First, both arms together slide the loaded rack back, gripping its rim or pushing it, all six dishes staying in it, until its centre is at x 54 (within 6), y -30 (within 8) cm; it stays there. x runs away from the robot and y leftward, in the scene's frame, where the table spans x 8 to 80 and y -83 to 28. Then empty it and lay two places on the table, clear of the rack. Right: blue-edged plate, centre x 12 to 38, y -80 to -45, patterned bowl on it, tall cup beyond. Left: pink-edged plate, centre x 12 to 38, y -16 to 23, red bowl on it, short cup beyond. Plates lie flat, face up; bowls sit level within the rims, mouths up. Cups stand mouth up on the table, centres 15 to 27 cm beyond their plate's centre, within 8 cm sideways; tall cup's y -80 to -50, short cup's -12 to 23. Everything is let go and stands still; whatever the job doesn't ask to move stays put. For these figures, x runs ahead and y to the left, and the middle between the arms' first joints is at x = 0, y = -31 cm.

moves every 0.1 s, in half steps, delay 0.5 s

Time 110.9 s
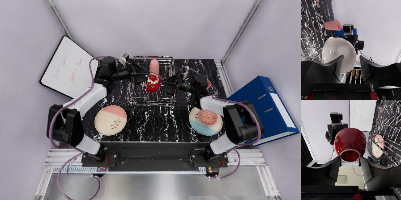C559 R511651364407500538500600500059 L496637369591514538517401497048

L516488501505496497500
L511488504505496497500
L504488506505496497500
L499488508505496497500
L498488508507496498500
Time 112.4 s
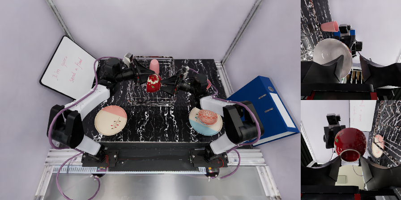C559 R511651364407500538500600500059 L501635368591511540515401494048

L497502503500500500460
L499502504500500500463
L499502502500500500491
hold
hold
hold
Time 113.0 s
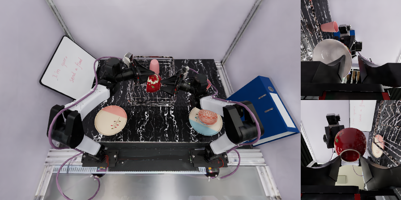C559 R511651364407500538500600500059 L501634368591511540515401494023

hold
R500502500498500499528
R500502500498500499528
R500502500498500499527
hold
hold
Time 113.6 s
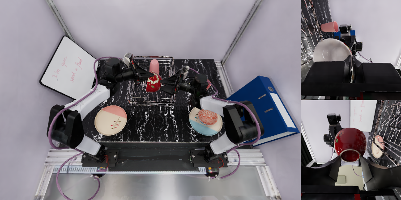C559 R511650364408500538500600501059 L501635368591511541515401494004

hold
hold
R516502495
R533502490
R546510500508502490500 L484500505
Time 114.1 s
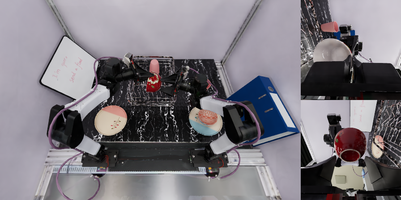C559 R511650364408500538500600501086 L501635368591511541515401494004

R551516510515504480500 L467500510
R531524527526504466500 L444504509505500512496
R512526540532504460500 L432508503508502526496
R495524553538504455500 L442510485510504541496
R495534561539508452500 L455498469514506549496
R495550568535510450500 L466484455519508552496
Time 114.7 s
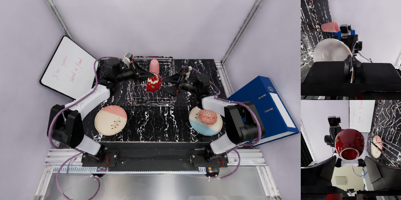C559 R515652365409502540502600500086 L501635369591511541515401494004

R492562569534510448500 L464486450520506555496
R489560568534510448500 L462500450519504557496
R489554568536510448500 L457512450517502558496
R490550570538510449500 L455520450514500559496
R492546571538510449500 L454520447516502560496
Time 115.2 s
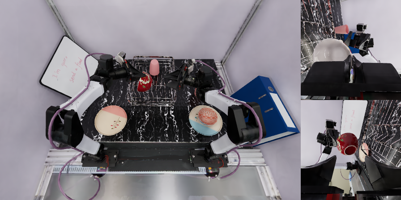C559 R518653374412512546523596518086 L490640372586526543532406491004

R493544573538510449500 L452516447518502561496
R493542573538510449500 L448516447520502561496
R493540573538510449500 L443516448521500559496
R493538573539510450500 L439518449521500559496
R495538574540510448500 L434524449521500559496
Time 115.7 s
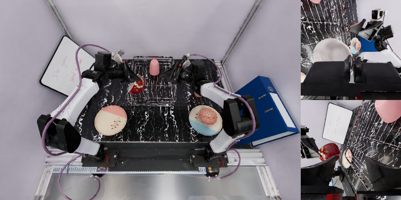C559 R517662386421526555549581532086 L484643366575547546560422482004

R494536576540510448500 L433538447518500561496
R496532578540512448500 L428554443515498564496
R494530578539512450500 L426562444513498563496
R494528578539512450500 L421562447513496563496
R493524580541510452500 L415560449516496562496
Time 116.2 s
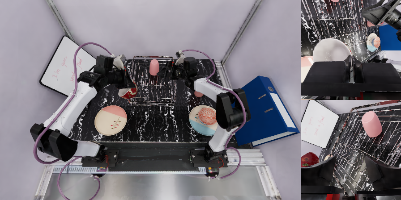C559 R515669399433535565571556543086 L477648359556564552582448475004

R494510563535508465500 L430542463514496549496
R489504566530506472500 L432544463513496544496
R483500570528504478500 L431546465512496542496
R474498580528504480500 L430556463512496542496
R477500558521502486500 L430560463511498537496
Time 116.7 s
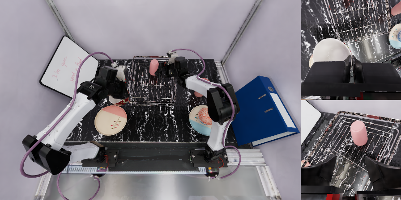C559 R514677411448540575585525546086 L467659350535573558593480470004

R484500530516500490500 L436558471514496530496
R489490513512500495500 L442554477513498525496
R490482511511498497500 L455540483512498521496
R489482509511498499500 L470532495510498516496
R487482508511498499500 L479528501508498513496
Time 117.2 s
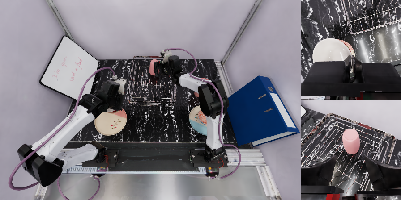C559 R513681423456538582589505545086 L457671342518577562595502470004

R487484508510498501500 L482528503507498511496
R489488507506498500500 L483526501507498511496
R494494504 L485520501507498511496
L484514503507498511496
R502508501 L486512504507498511496
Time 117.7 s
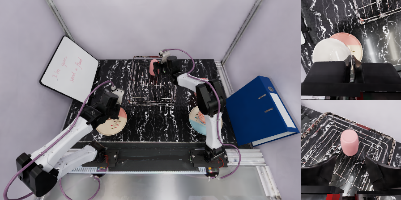C559 R512683424458537583589501545086 L450682337510576564595512471004

R503510499 L485512501505498510496
R503508499 L484514499505498510496
R503504499 L484512499503500509496
L484506499503500509496
L485500501503498509496
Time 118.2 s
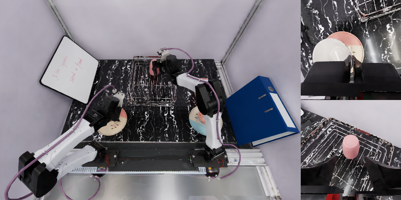C559 R511680426457533584589499546086 L450687337509575565595513471004

L487496500503500509496
L488498498503498509496
L486498498503498509496
L484498497503498509496
L486498498501498509496
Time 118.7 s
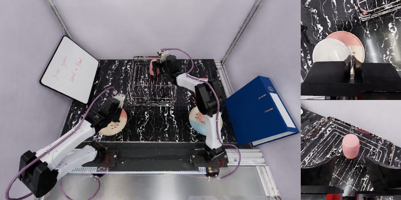C559 R511681426457534584589499546086 L449690337509575565595514470004

L489500496500498506496
L491504495
L494504494
L496504494
L497504495
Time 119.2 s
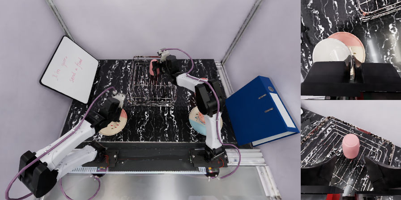C559 R511681426457534584589499546086 L449690337508574567595516471004

hold
hold
hold
hold
R494502511 L501514498
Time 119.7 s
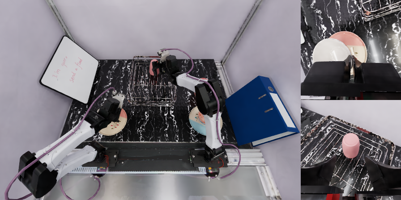C559 R511681425457535583589499546086 L448690337506574567594518472004

R489506520 L499530496
R482512536 L497546497
R478524548 L501550503
R476536549 L507540511506502496496
R478540543492500498500 L512528516508502494496
R484536530492500498500 L513516519508502494496
R486528523494500498500 L513506517508500494496
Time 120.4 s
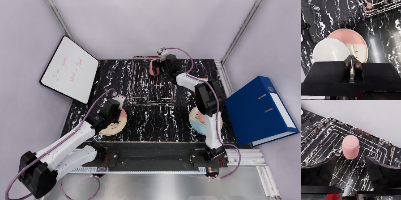C559 R510679428457533584589499546086 L446694335504576565594519471004

R488524519 L512500514506500496496
R488522517 L510500509
R489522513 L506502508
R490526511 L506502506
R490524511 L504502506
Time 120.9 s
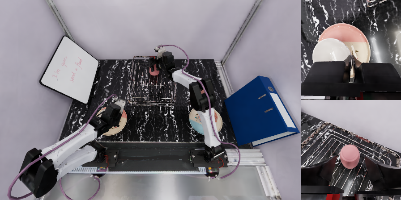C559 R506683436457533584589499546086 L446701335505576565594519471004

R489522513 L504502506
R489522513 L503502503
R491522508
R493518502
R494518498
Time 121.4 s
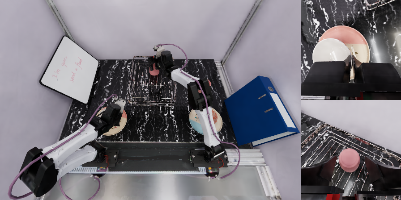C559 R504684440457533584589499546086 L446701336505575566594519471004

R494516498
R494514498
R494514498
R494512498
R494510498
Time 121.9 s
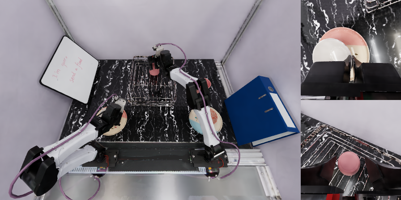C559 R504685442457534584589499546086 L447701337505574567594519472004

R494506498
R494500498
R496496499
R498496499
R500496500
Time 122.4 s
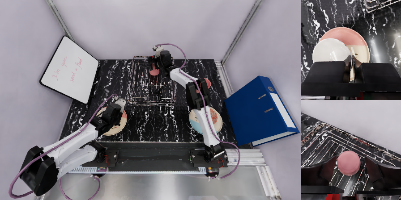C559 R504687442457535584589499546086 L447701337505574567594519472004

R502496501
hold
R502496501
hold
R502496501
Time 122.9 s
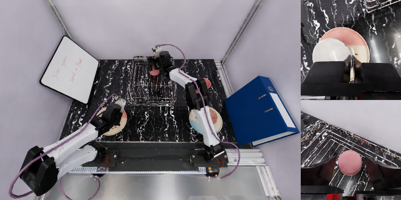C559 R503688442457535583589499546086 L447701337505574567594519472004

hold
hold
hold
R500496500
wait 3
R499496502500500500460 L499500497500500500538
R499496502500500500460 L499500497500500500538
R499496502500500500460 L499484496500500500533
R499496502500500500460 L499464496
R499496502500500500460 L500436494501500498500
R499498502500500500460 L503408497501498496500
R499486497 L513396519504496482500
R498476493 L519404533501492471500
R499450483 L521426545500490462500
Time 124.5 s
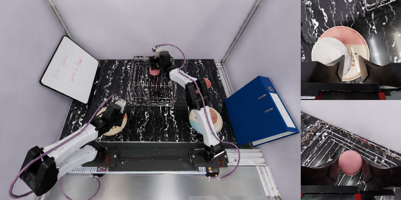C559 R503688442457535583589500546059 L446701335506575566594519471041

R497420476 L523438554498488455500
R498390468 L531444554500492454500
R496364461 L538440559505494453500
R495352465508500507490 L540438557509496459500
R497356459505502523490 L542430564512494456500
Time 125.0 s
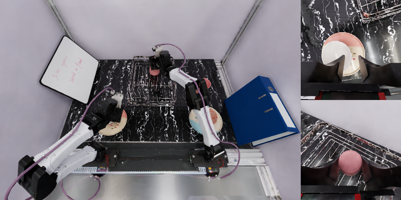C559 R503688441457537583589500546059 L448686339511572568597509476041

R500374454499506535490 L542424572514492452500
R506408449491506548490 L539418580513490445500
R508440450485506552490 L540414584514488444500
R506458456483506558490 L542412583515490442500
R505460459485506560490 L545410582515490442500
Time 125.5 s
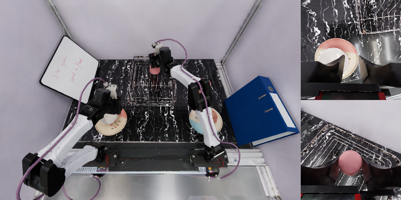C559 R503677437458538582589500546059 L451682346521572566598487483041

R512454464486506563490 L544406584517490442500
R514440464490508564490 L542404583517488442500
R513426466494508565490 L542402585517488442500
R509422465495508566490 L538400584517488442500
R508424463495506566490 L535400585517488442500
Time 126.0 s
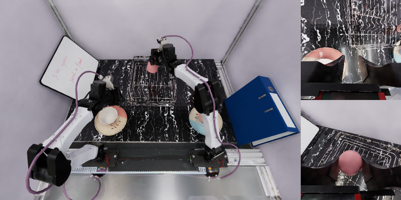C559 R502667429453535581588525540059 L456675357534564569591460492041

R510430463495506566490 L534398584519488443500
R512434462494506565490 L534396584519486443500
R514436463494508565490 L532394584519486443500
R512434462494508565490 L532392584519486443500
R513432460494508565490 L530390583519486443500
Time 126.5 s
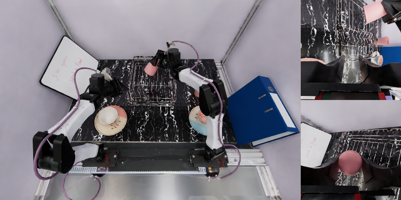C559 R504665422449529581577557528059 L463667369545551574575434499041

R515432461494508565490 L530390581519486443500
R517434459494508565490 L531388579520486444500
R517436461495508561490 L534390576520486445500
R517438466494508557490 L534396570520486450500
R516442470497506547490 L531402560521488456500
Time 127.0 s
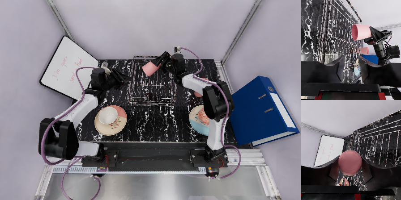C559 R504662416447520582555582515059 L468658381550535579551414506041

R515446473499506542490 L529414547519490468500
R516452476502506534490 L528424538518492478500
R516458478503506528490 L528432530517494487500
R515462480503504522490 L525440525516494490500
R514464482505504518490 L520448521515494492500
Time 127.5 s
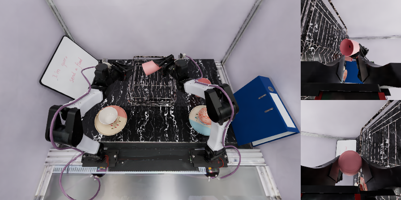C559 R505658411447511584526596504059 L473649394551519584523403508041

R512464481505504516490 L516454522515494494500
R512466481505504516490 L516454522515494494500
R512470481503504516490 L518452523515496494500
R511472480505502512490 L515452519514496496500
R508474482506502508490 L510452516516496497500
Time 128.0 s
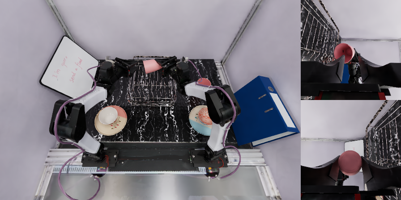C559 R507655409448506585510600499059 L478644397551512585512401507041

R506474481506502506490 L504454514516496497500
R506474483507502504490 L502456513513496498500
R506476483507500504490 L502458513513498498500
R502476486508500502490 L503460511513498498500
R499482489506500502490 L503464509511498499500
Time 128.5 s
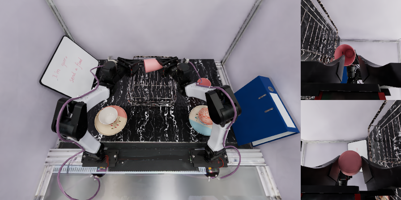C559 R507654408449504586503600497059 L481644399550511586510401507041

R499494496 L502476507509498499500
R499506497 L501488503
R499510502 L499498502
R501510503
R501508503
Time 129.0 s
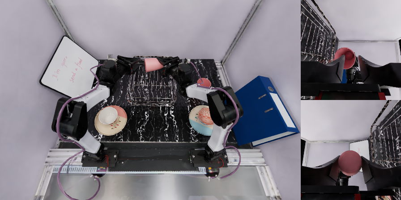C559 R508651407450501587500600499059 L481641400549507587508400504041

R501508503
R499508502
R499508502
R499508502
R499508502
